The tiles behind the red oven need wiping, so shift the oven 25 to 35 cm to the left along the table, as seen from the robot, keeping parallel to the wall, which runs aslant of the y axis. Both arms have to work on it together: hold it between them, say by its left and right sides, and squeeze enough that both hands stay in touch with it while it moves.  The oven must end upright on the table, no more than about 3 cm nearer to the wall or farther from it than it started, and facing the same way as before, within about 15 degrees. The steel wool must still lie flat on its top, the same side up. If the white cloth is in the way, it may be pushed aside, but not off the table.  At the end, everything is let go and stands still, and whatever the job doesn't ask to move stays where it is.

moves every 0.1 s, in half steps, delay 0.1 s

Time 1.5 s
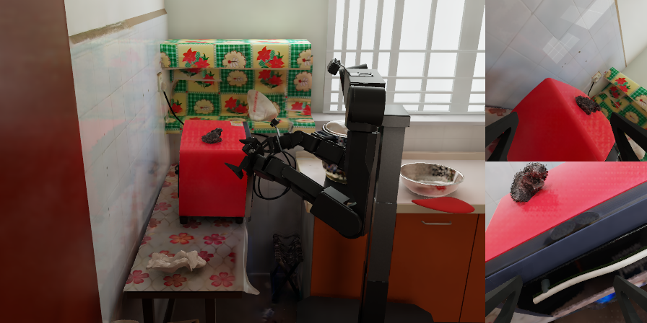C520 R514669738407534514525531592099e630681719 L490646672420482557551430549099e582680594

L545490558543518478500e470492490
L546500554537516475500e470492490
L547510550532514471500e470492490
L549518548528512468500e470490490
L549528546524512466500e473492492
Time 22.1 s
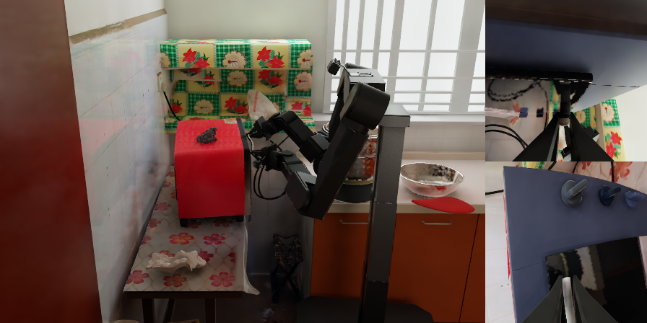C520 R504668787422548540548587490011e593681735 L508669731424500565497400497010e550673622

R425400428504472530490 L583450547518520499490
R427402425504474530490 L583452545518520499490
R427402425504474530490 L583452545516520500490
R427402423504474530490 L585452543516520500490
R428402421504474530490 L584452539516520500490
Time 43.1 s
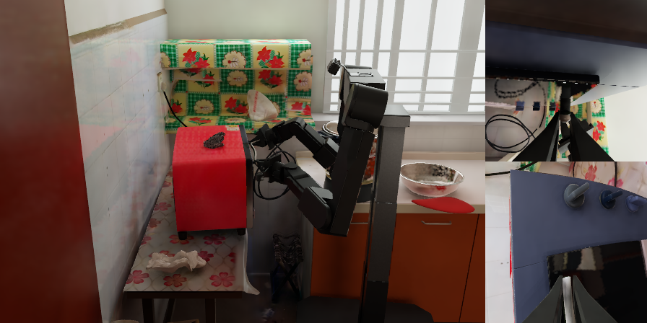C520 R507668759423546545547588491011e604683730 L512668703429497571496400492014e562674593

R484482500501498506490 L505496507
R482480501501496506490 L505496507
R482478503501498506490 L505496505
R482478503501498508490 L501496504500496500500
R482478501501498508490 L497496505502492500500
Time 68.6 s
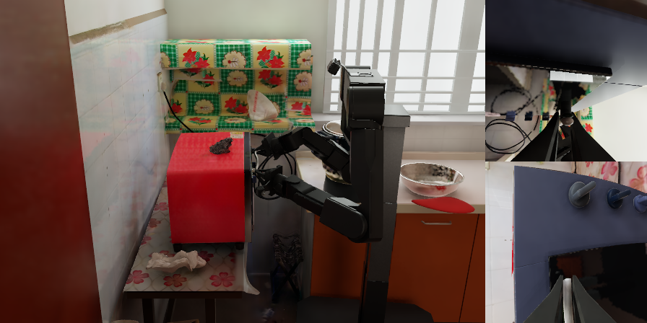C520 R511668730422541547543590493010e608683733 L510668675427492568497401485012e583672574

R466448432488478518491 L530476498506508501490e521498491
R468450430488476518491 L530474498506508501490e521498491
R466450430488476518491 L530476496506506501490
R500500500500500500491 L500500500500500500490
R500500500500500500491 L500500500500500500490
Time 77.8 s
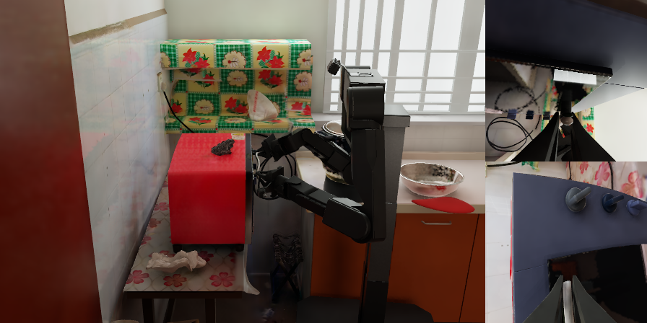C520 R512670730425543551544589490010e608683729 L511670674427494568496401486011e585672574

R465440452489490522491e455498498 L529468518510508503490
R465438450487488522491e455498498 L533466518510508503490
R464436446487486522491 L537468517510510503490
R468438444487486522491 L539470519508510503490e523506505
R468438444487486522491 L541472518508510501490e523506507
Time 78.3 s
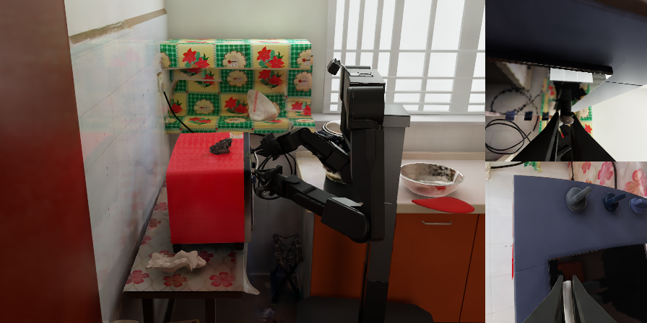C520 R510668730425541552542590489010e606683730 L510668674427492568497401485012e584672575

R470442442487486522491 L541470516510510501490
R474446441487486520491 L545474516510510501490
R475448437487486520491 L544476512508510501490
R475448435486486518490 L544478510508510501490
R474450433488486518490 L544478508508508501490
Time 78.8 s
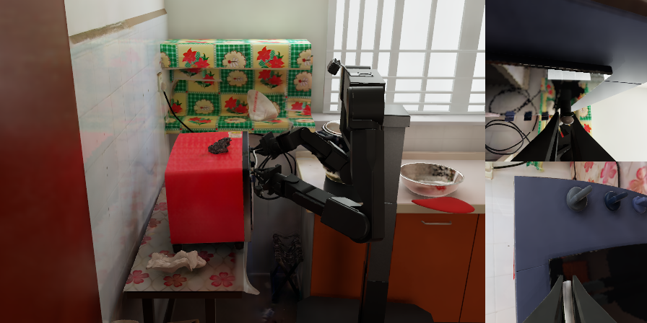C520 R509667730424540552541591489010e605683730 L509667674427491568498401485012e585672575

R474450431488486518490 L543480506508508501490
R474450429486484518490 L545480504508510499490
R474452427486484518491 L545482502506510499490
R474452427486484518491 L544482500506510499490
R473454425486484516491 L542484500506508501490e529496490
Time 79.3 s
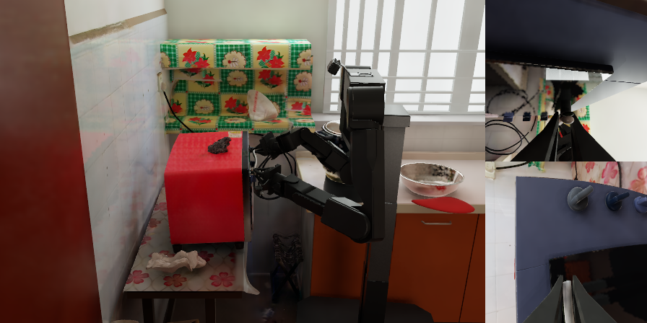C520 R509666729424539552540591490010e605683730 L509666673427491568498401484012e585672575

R473454425486484516491 L542486500506508499490e531498490
R471456425486484516491 L542488500506508499490
R471456425486484516491 L542488500504508499490
R471458425486484516491 L542488500504508499490
R471458423486484516491e459498484 L542488498504508499490
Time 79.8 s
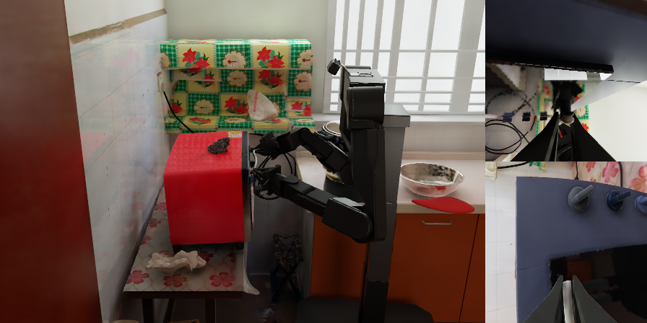C520 R509666728424539552540591490010e604683729 L509666671428490568498401483012e586672574

R471460421484484514491e459498484 L542490496504508499490
R471460421486482514490 L542490498504508497490
R469462424486482514490 L542492498504508497490e533496489
R469462422486482514490 L542494498504508497490e535496491
R469462422486482514490 L542494498504506497490
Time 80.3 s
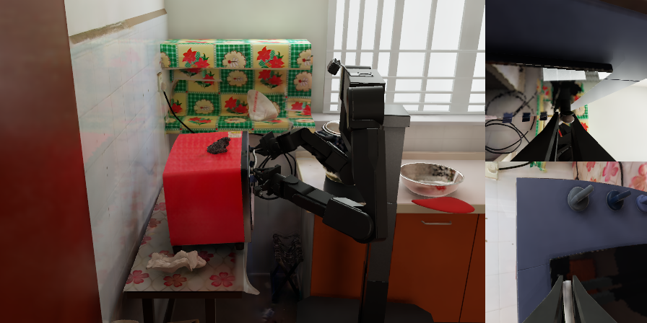C520 R509665726424538553539592489010e603683729 L508665670428489569499401483012e587671573

R469464424486482512490 L540496498504506497490
R469464424486482512490 L540496498504506497490
R469464420486482512490 L540496496504506497490
R469466420486482512490 L540498494504506497490
R468466418486482512490 L540498494501508496490
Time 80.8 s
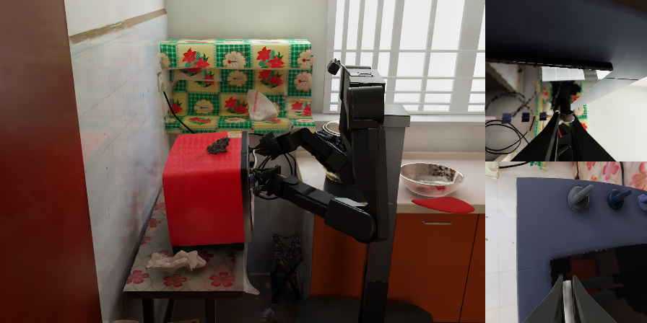C520 R509665725424538553539592489010e603683728 L508665668428488568499402483012e588671572

R468466418486482512490 L540500494501508496490
R468468418486482512490e459498482 L537500493502508498490e535494487
R468468418486482512490e457498482 L537500493502506498490e537496491
R467468420488482512490 L538502495
R500500500500500500490 L500500500500500500490
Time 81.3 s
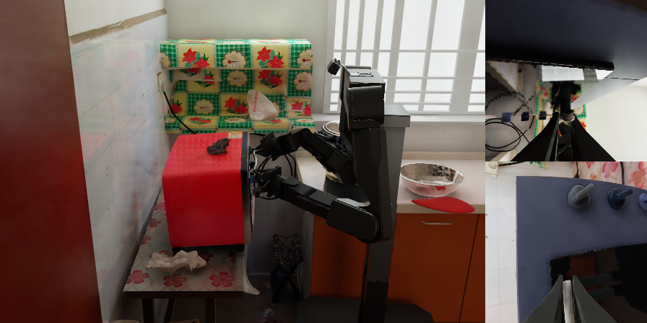C520 R510665723424539552539591490010e603684728 L509665666429489569498402482012e590671572

R500500500500500500490 L500500500500500500490
R501500506 L507502509
L507502509
L507502509
L507502509
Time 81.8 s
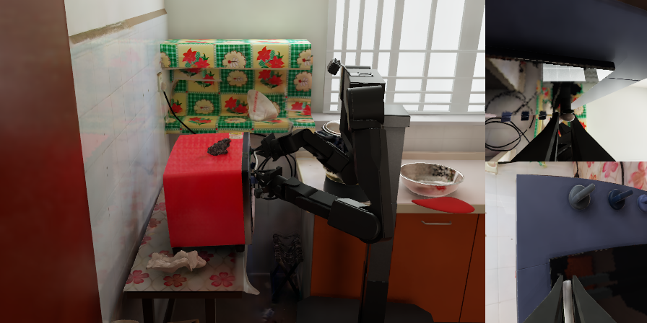C520 R510665723423538551539591491010e604683728 L509666667428489569498402482012e591671572

L507502509
L507502507494500497514
L507504507489500493507
L505504505485500492505
L495514491477496491500
L492514487477496493500
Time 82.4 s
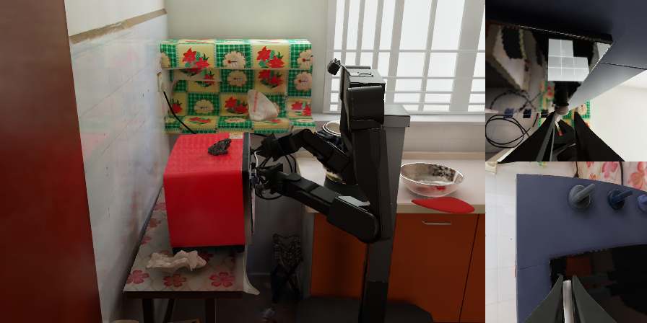C520 R510666723423539551540591491010e604683728 L511665669428496569493401487019e590671572

L491512481477498495500
L491512481483498496500
L493512479490496499500e505494489
L493514481492496499500e511496492
L495514480494496499500
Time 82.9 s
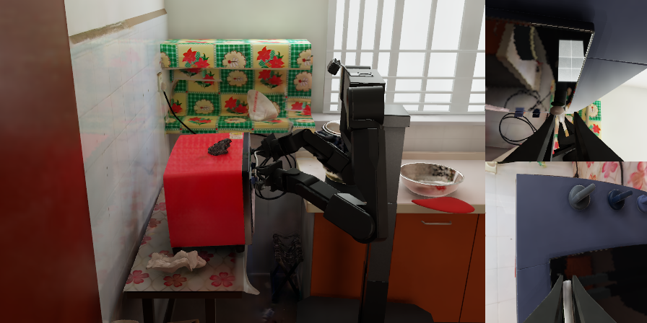C520 R510666723423539551540591491010e604683728 L511665670429504570490401496019e587671572

L495514480494494499500
L495516480494494499500
L495514480496496499500
L496514482496496499500
L494512487
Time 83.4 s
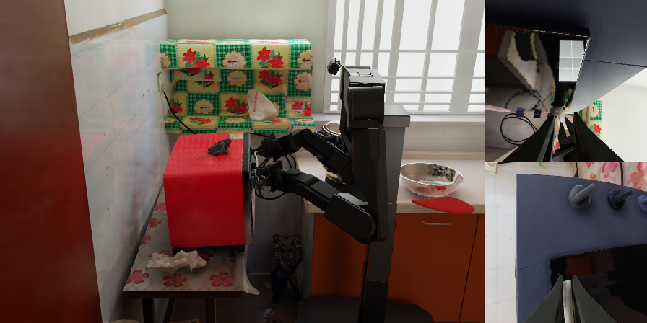C520 R510666723423539551540591491010e604683728 L511665669428505570490401497019e588671572

L497512490
L497512492
L497510494
L497510494
R499498504 L500510498
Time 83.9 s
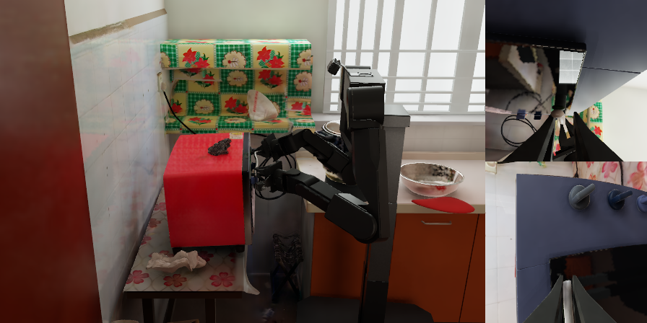C520 R510666723423539551540591491010e604684728 L510665668428505569490400497019e588671571

L500508500
L500508500
L500508500
L500508500
L500506500
L500506500
L500504502
L500504502
L502504502
R498498502 L502504502
R498498502
R497498505 L496502503
R497498505 L492502503
R497496505 L490502501
R496494503 L486502502
R496494503 L488498504
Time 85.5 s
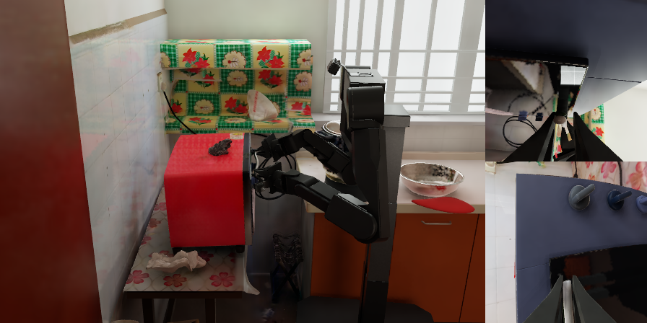C520 R511666723424539551540591491010e605684728 L509666667427506568490400498018e588670571

R495496505 L492496503e499506510
R495496505 L495496505e501506510
R494494503 L497496505
R494494503 L499498508
R495494505 L501498508
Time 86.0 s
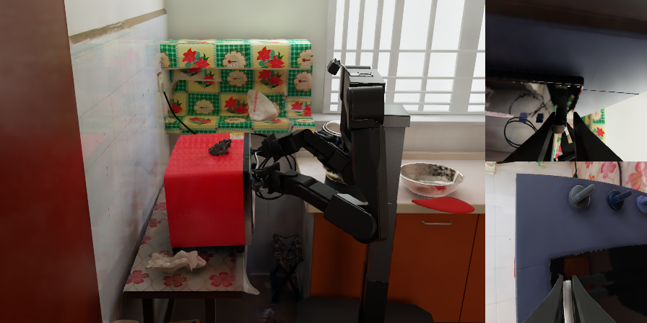C520 R511666723424539551540591491010e605684728 L508666667427506569491400499018e588670571

R495494505 L501498506
R494494503
R494494503
R495494505
R495492505
R496492503
R494494503
R495494505
R497498505 L503506506500500500481
R498500502498500500491 L507512509500500498481
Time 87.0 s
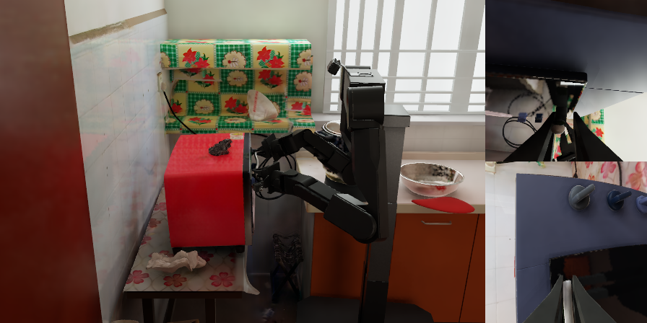C520 R511666723424539551540591491010e605684728 L508666667427506569490400499014e588671572

R495496495496498503491 L511506509502502498490
R492492485495494505491 L515504508504502497490
R489492477493492505491 L519504509504502497490
R486490470491492505491 L521502509
R485488466491492505491 L526506511502504498490
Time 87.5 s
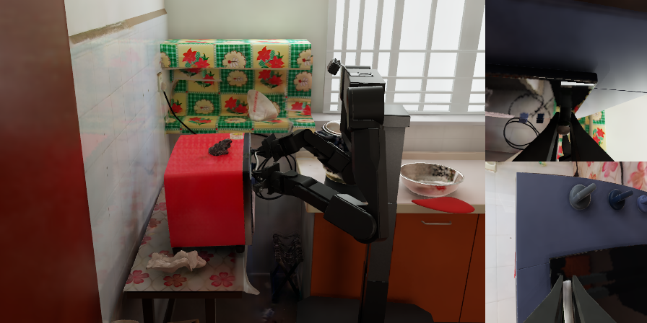C520 R511666723423539551540591491010e605683729 L508667668427506568491400499010e588671572

R482486460489490508491 L530506510501506496490
R482484456489488508491 L532508510503506495490
R481484452487488508491 L534508509503506495490e527504502
R481484452487488508491 L536510511501506496490e529504504
R481486450487486508491 L536510511503506494490
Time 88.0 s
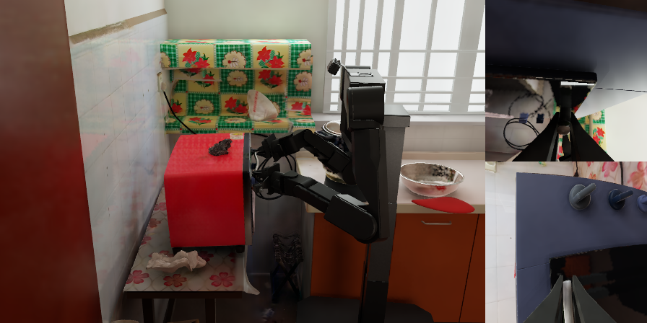C520 R511666723423539551540591491010e605683729 L508667668427505568492400499010e588671572

R479484448489486508491 L536510509503506494490
R479484448489486508491 L533510507501506494490
R476484447489486508491 L533510505501506494490
R476484443489486508491 L531510502503506494490
R476484441489486508491 L530510500503506494490
R475484439489486508491 L530512498501504494490
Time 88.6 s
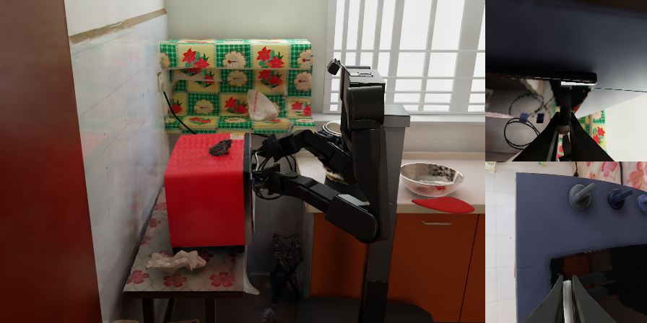C520 R511666723423539551540591491010e606683730 L508667668427505569492400499010e590672573

R475484437489486508491 L530512496501504494490
R473484435489486508491 L528512496501504494490
R472484433489486508491 L527512494501504494490
R470484431489486508491 L525512492499504496490
R470484430487486508491 L525514490499504496490
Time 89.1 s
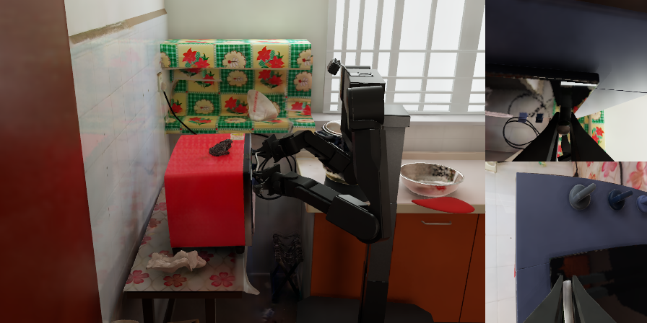C520 R511667722423538551539591491010e606683730 L508667667427505569491400498010e590672573

R470484430487486508491 L525514488499504496490e527494488
R468484428487486508491e461500483 L525514488499504494490e527494488
R468484430487484508491e462500485 L525514488499502494490
R500500500500500500491 L500500500500500500490
R500500500500500500491 L500500500500500500490
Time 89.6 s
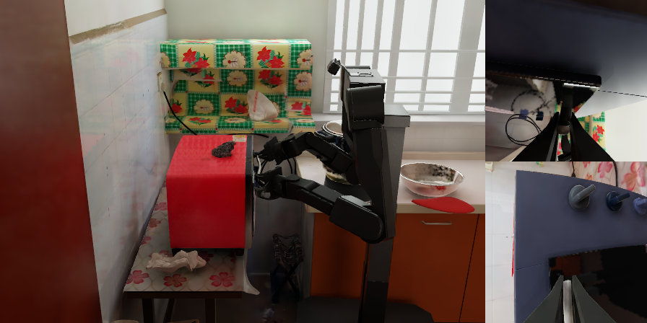C520 R513669721423539551541591492009e608683729 L510670666429506570490401498011e593671572

R501500506 L504504499
R501498506 L504502499
R501498504
Re503502492
Re503502492 L504500499
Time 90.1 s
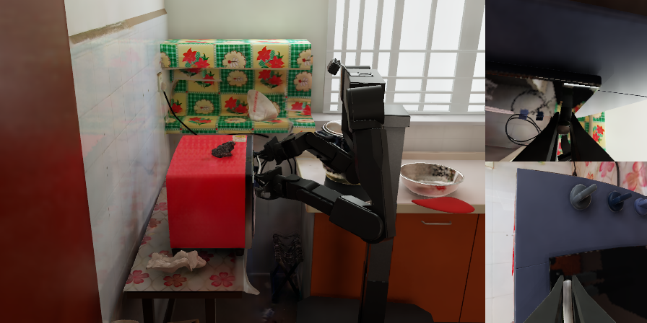C520 R513669721423539550542591494009e608683731 L510670666429506570490401498011e593671572

hold
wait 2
R500500502496506501491
R500500502496510501491
R500500502496512501491
R500498502496512501491
